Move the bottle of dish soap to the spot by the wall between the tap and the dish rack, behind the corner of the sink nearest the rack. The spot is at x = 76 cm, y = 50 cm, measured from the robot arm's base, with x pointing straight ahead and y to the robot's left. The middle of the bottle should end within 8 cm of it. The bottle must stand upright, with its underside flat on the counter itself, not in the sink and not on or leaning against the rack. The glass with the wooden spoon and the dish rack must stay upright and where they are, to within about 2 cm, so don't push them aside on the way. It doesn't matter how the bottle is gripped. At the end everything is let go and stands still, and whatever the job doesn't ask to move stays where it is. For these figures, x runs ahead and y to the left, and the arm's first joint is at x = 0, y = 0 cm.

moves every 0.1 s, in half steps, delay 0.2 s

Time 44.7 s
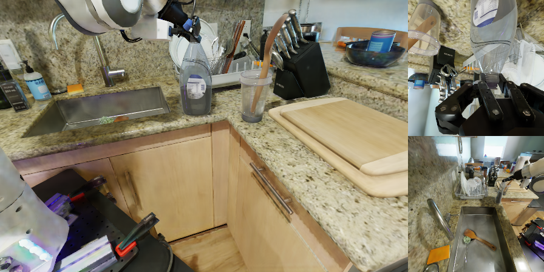C532 R493527429547562563420501559030e408437313

R496472499
R480446502501496498490
R463420505502494499490
R436418510503488497490
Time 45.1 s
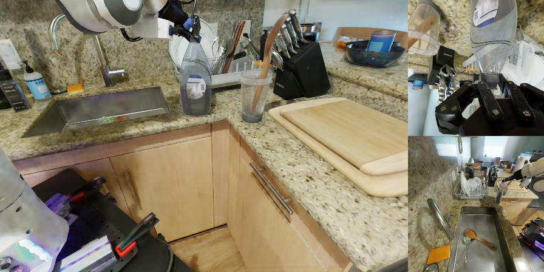C532 R493527429546563562419501559030e408437311

R417426512506486495490
R404442513506482495490
R426460503506486495490
R427472501503486497490
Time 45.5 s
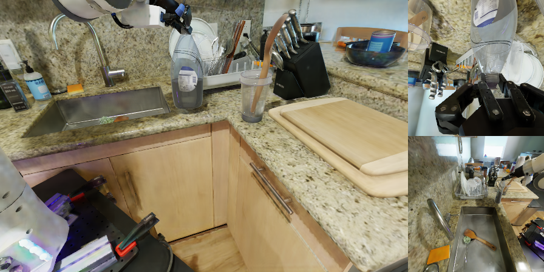C532 R483519433541563566415501553030e406436305

R427476501503484497490
R414476507503482497490
R432474504504486495490
R433474513504484495490
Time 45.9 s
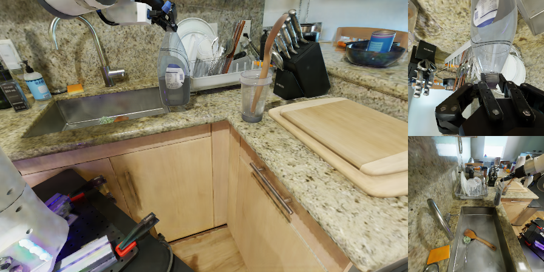C532 R471519436535564569411500546030e405436302

R434474524504484495490
R426474536506480495490
R445474531506484495490
R453474544506486495490
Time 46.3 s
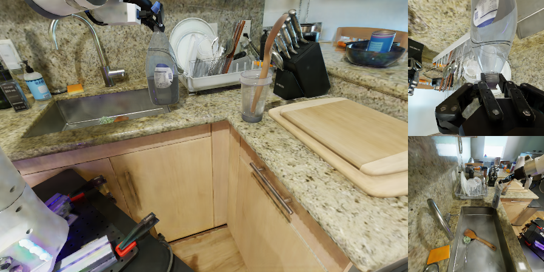C532 R460519440529564571408500538030e405436301

R460474561506486495490
R458474577506484495490
R468476570504486495490
R472478577504486495490
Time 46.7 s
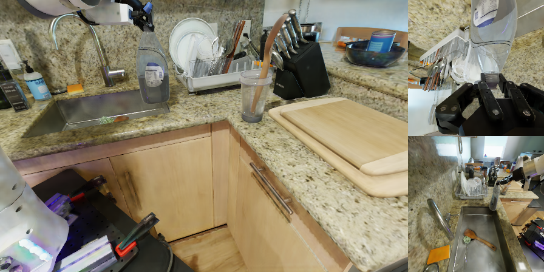C532 R451519446524564573405499532030e406436303

R478478585504488493490
R475476595506488494490
R484476581506490494490
R485476585506490495490
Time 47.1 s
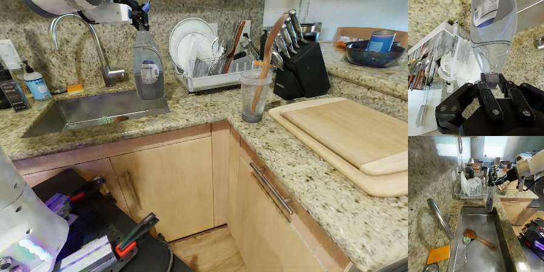C532 R445519456520564574404500526030e409437310

R487476590506490495490
R484474602506490495490
R489476584506492495490
R489476591506492495490
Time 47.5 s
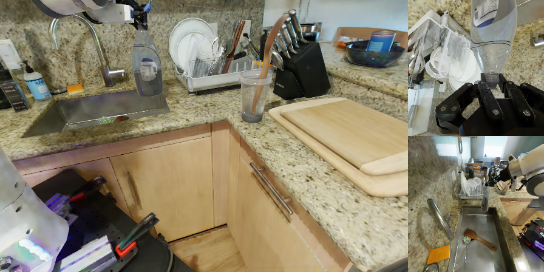C532 R442519467517564575403500522030e411438319

R488476595506492495490
R481474603506490495490
R484474587506492495490
R483474591505492497490
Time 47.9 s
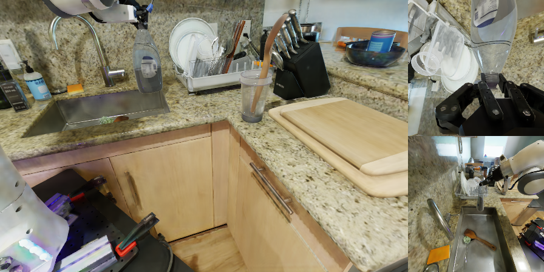C532 R439519478515564576402500519030e412440328

R482474595505492497490
R481472605505492497490
R486472588507494498490
R485472592507492496490
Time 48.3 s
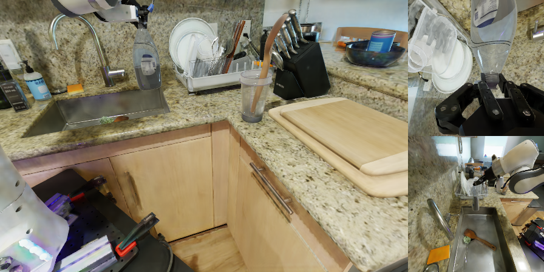C532 R436519489513564576401500516030e414443336

R484474595507492496490
R481472605505492497490
R483472589507494498490
R484470593507494498490
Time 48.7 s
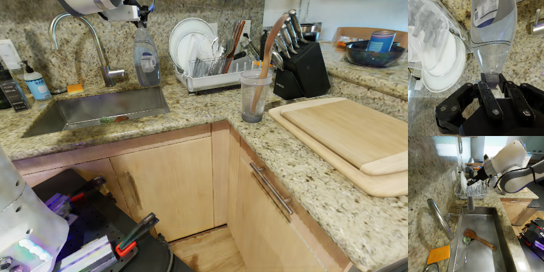C532 R433520500511564576401500514030e415447345

R482472599507492498490
R482470607507492498490
R487470590507494496490
R485470596507494496490
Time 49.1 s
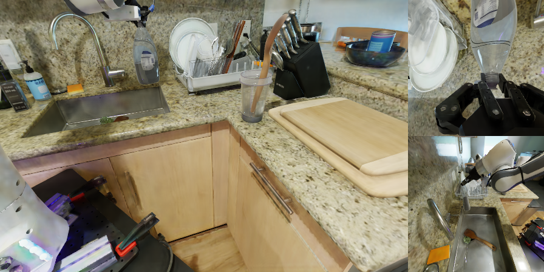C532 R429520511509565576401500512030e415453353

R484472600507492496490
R488472595507494498490
R487474598509494499490
R487478596509494499490
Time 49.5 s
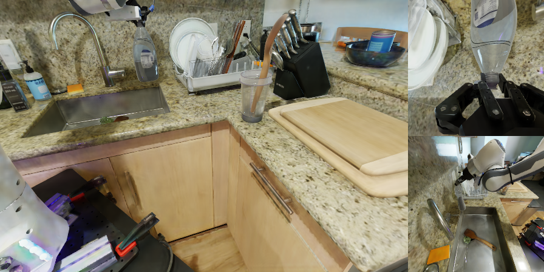C532 R425520522508565576400500510030e415460361

R493476579509494499490
R496482568509494499490
R501486559507494498490
R503490545507496498490
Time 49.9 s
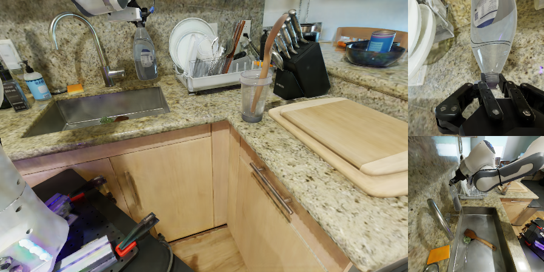C532 R423522532506564576400500508030e415468368

R507492533507496498490
R507492525509496499490
R507490519507496498490
R507482517509496497490
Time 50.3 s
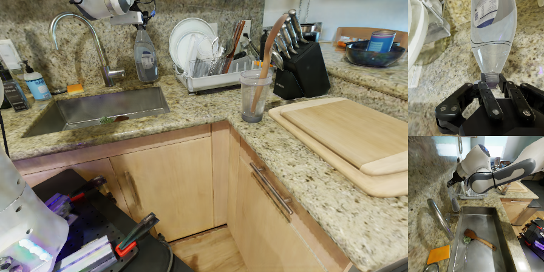C532 R422526535506565576400500508030e415472372

R508478515509496497490
R509484513509498499490
R509484513509498499490
R509486513509498499490
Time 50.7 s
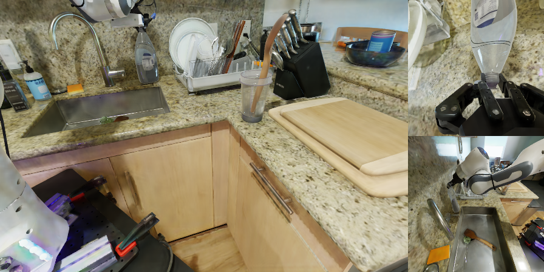C532 R422527536506565576400501507030e415473373

R509490513509498499490
R509492513509498499490
R509494511509498499490
R509494511509498499490
R509494511507498498490
R510496509507498498490
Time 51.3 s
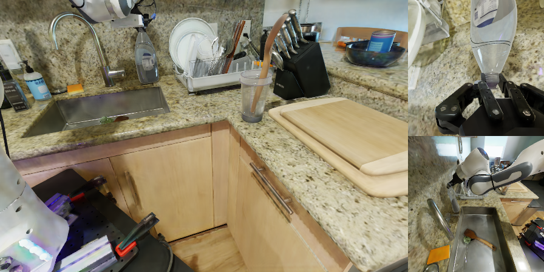C532 R422527536506564577400501507030e415474373

R510496509507498498490
R510494509506498500490
R510496507
R509496505
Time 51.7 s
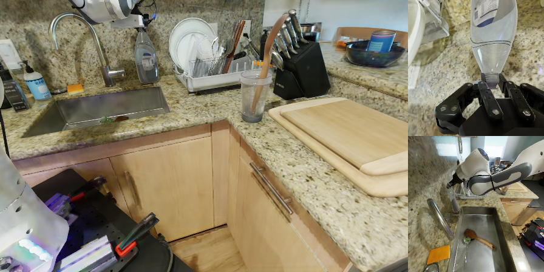C532 R422527536506563577400501507030e415474373

R509494505
R506494502
R502494501
R498494499
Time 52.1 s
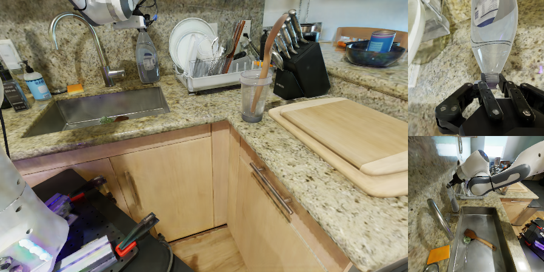C532 R423527537506562578400501506030e416475373

R496494499
R496494499
R496494499
R496494499
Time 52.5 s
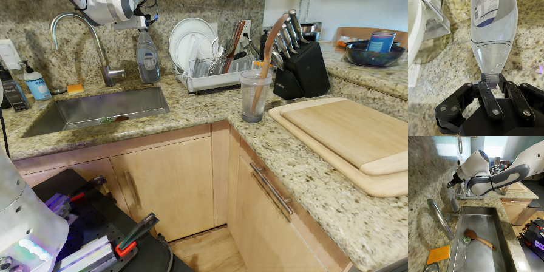C532 R424527537506562578400501506030e416475374

R498494499
R498494499
R498494499
R500496500
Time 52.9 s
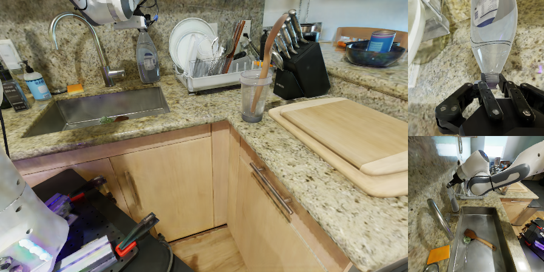C532 R423527537505562579400501506030e416475374

R501496498501500498540
R501496498499500498540
R501498496498500499540
R500504494498500499540
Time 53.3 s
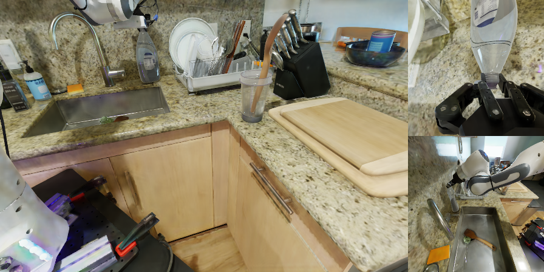C532 R423526538505561579400501506038e416475373

R499518489496500499540
R498520487496500499533
R497514476496500499524
R497504468496500499515
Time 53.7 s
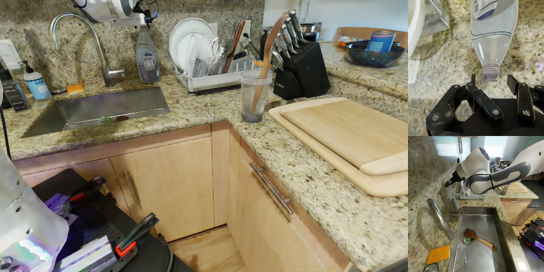C532 R423524538505561579400501506073e416474373

R496486444498500499507
R496476430
R499474427
R502478425
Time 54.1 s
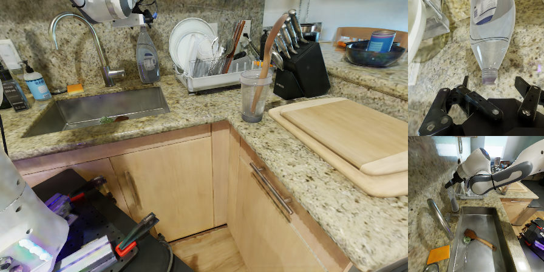C532 R422524535505561579400501505088e416471371

R502484432
R502490438
R500494446
R499496454
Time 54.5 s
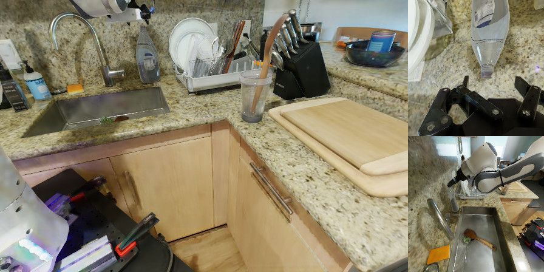C532 R422520527505562579400502505088e415464365

R501496463
R500496466
R502496467
R502494467
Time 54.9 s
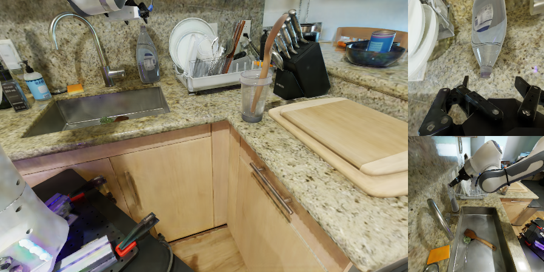C532 R422519523505562578400502505088e415460362

R501496471
R501496477
R500498481
R500500485
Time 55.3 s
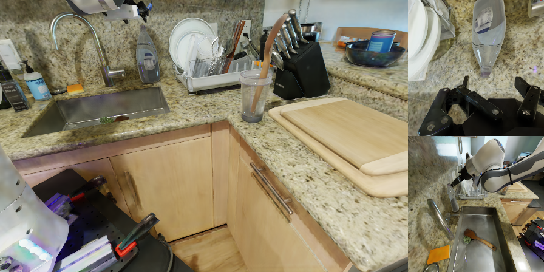C532 R422518521505562578400502505088e415458360

R502502488
R502502488
R501502490
R500500492
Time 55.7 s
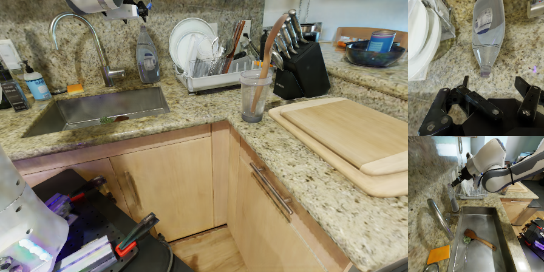C532 R422518520505562578400502505088e415457359

R499498496
hold
hold
hold
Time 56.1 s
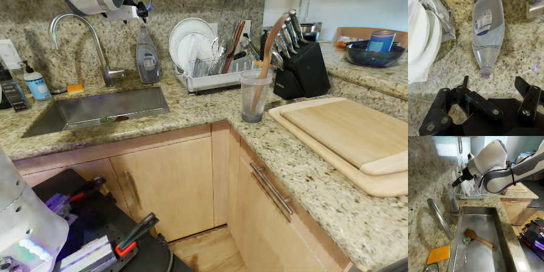C532 R422518519505562579400501506088e415457358

hold
hold
hold
hold
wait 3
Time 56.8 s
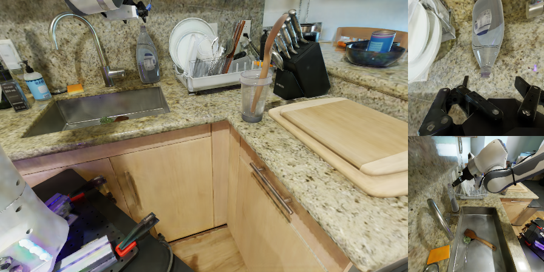C532 R422518519505562579400501506088e415457358

hold
hold
hold
hold
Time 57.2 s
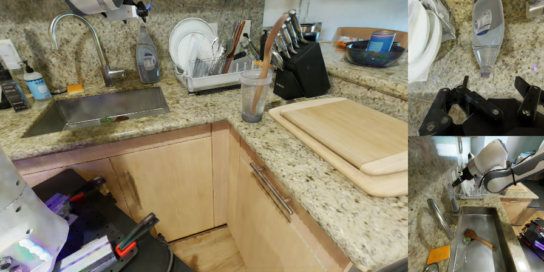C532 R422518519505562579400501506088e415457358

hold
hold
hold
hold
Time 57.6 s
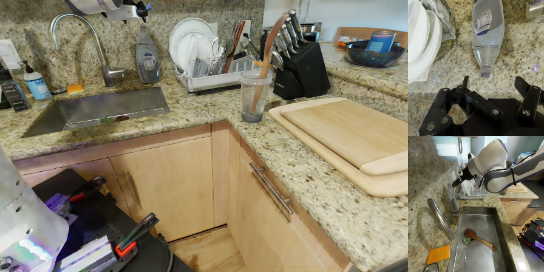C532 R422518519505562579400501506088e415457358

hold
hold
hold
hold
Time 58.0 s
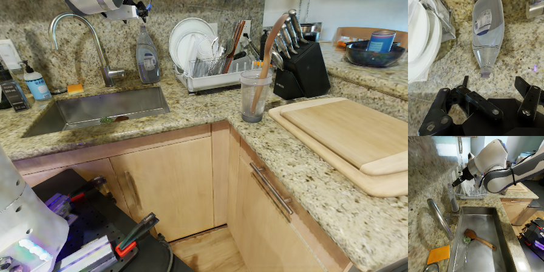C532 R422518519505562579400501506088e415457358

done
